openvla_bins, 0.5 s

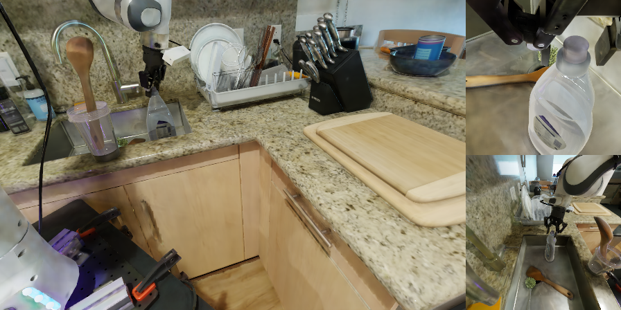R -303 -237 866, -25 75 60, 27 -54 79, 49. Camera 363, -6 -84 -55

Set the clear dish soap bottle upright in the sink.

138 94 102 128 128 128 254
